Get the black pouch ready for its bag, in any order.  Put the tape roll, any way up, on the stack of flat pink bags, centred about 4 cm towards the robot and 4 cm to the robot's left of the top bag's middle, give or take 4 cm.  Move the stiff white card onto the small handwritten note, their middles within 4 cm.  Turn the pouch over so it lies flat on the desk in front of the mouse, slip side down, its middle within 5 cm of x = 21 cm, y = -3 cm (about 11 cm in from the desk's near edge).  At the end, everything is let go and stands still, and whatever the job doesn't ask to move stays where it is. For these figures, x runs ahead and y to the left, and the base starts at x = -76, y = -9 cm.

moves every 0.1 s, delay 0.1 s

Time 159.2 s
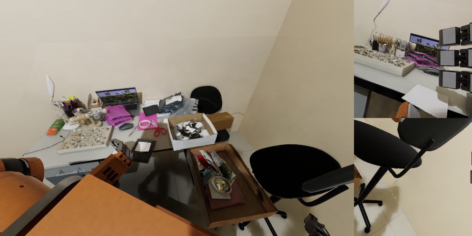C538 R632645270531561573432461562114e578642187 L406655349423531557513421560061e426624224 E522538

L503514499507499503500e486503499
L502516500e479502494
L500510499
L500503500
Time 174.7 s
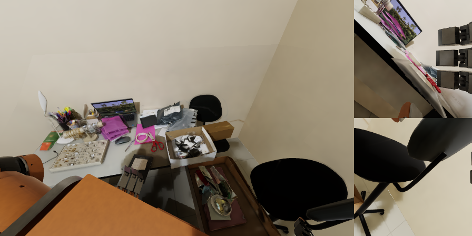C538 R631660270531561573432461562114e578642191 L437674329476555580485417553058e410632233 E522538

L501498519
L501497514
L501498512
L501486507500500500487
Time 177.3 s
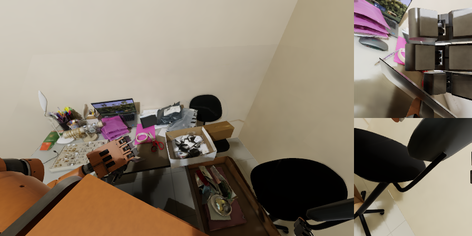C538 R631660270531561573432461562114e578642191 L431641348475580555529452583000e393632241 E522538

L485487511471512518500e527521644
R500498500 L485484515474512517500e463503610
L487486518481513516500
R500502499 L491495514482514515500
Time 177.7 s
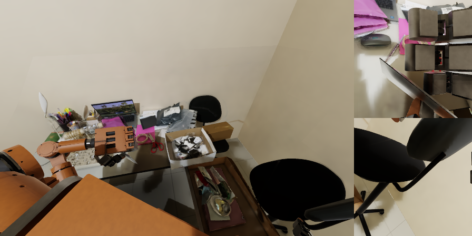C538 R631662270531561573432461562114e578642192 L426639352463589526551496586000e400642285 E522538

R500502499 L491499513482514514500
L492501512480514514500e466472556
L492502512480514514500e473469553
L492508511480513514500
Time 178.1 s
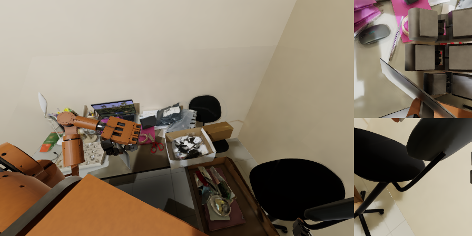C538 R631662270531561573432461562114e578642191 L423640356449585510565531570000e386632310 E522538

L492512510480513514500
L492516509480514514500
L493518509480514514500
L494517507482512513500
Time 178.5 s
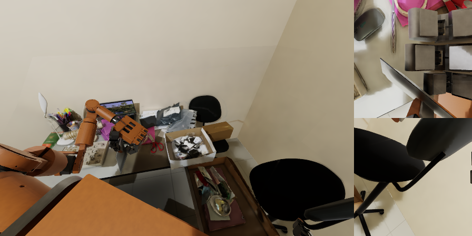C538 R631662270531561573432461562114e578642191 L421647360433574498567561542000e385621326 E522538

L495514507485510511500
L501517505493504505500
L507521504500499501500
L513522505504496499500
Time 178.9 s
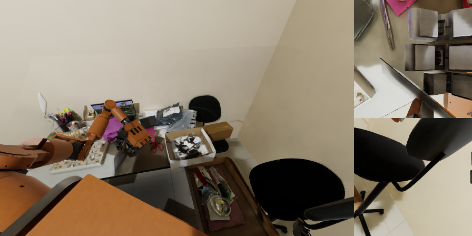C538 R631662270531561573432461562114e578642191 L421655362427568495564571530000e389616333 E522538

L518520507507494498500
L518520507510491497514
L516521507512489496508
L510520505515486496514e482524463
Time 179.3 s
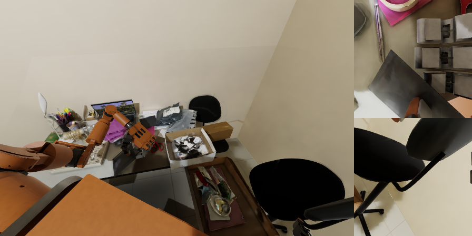C538 R631662270531561573432461562114e578642191 L428664365430571495561564546010e387622325 E522538

L507519505518484495515e479527453
L502514503518484495522
L498510502517484495518
L498503502513488496521
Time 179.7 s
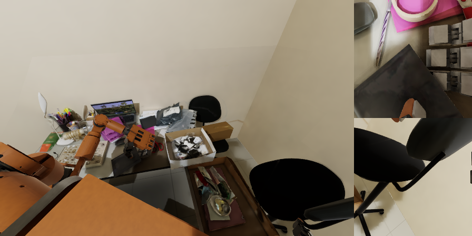C538 R631662270531561573432461562114e578642192 L429669368436577499551543574044e381632308 E522538

L499498501509491497515
L500497501505496498500
hold
hold
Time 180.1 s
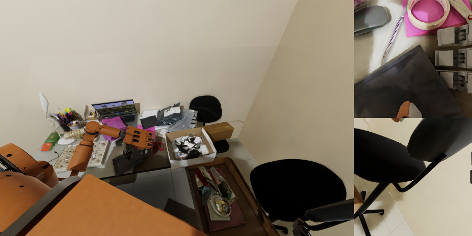C538 R631662270531561573432461562114e578642191 L429669369439579502547534582058e380635299 E522538

hold
hold
L501492500500500500505
L502484500500500500505
L499477500502497498505
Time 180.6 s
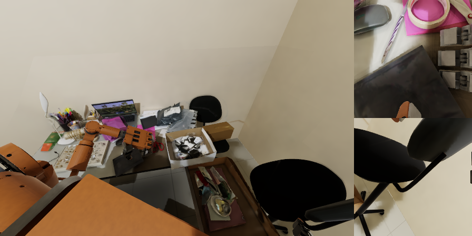C538 R631662270531561573432461562114e578642191 L429666368439579501546535581061e380636298 E522538

L496473499504495496507
L489477494508491491500
L483481491511487488506
L482485489510486488507
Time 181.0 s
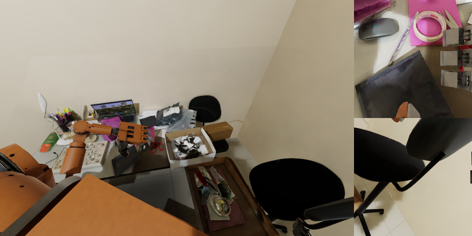C538 R631662270531561573432461562114e578642192 L425656367448585503538521590072e380638291 E522538

L485486490509488489500
L489490492507491491500
L492494494504494494500
L496497497502497497500
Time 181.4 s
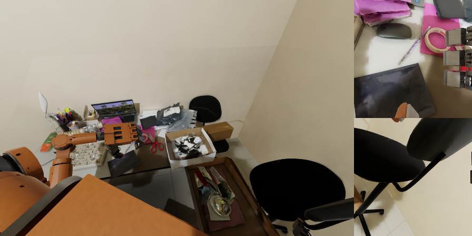C538 R631662270531561573432461562114e578642191 L420651363459591506528507596074e384641277 E522538

hold
hold
hold
hold
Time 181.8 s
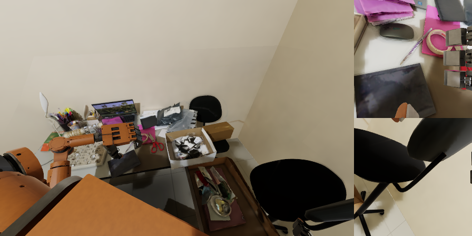C538 R631662270531561573432461562114e578642192 L419651363460591506527505596074e384641275 E522538

hold
hold
hold
hold
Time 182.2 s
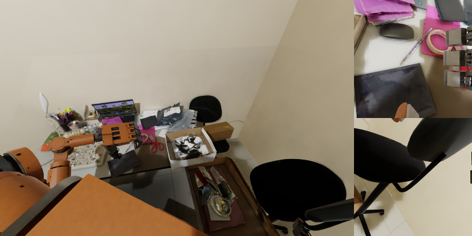C538 R631662270531561573432461562114e578642192 L419651363460591506527505596074e384641275 E522538

hold
hold
hold
hold
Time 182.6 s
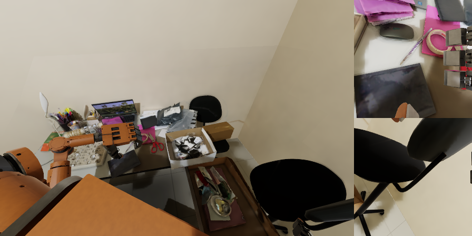C538 R631662270531561573432461562114e578642192 L419651363460591506527505596074e384641275 E522538

hold
hold
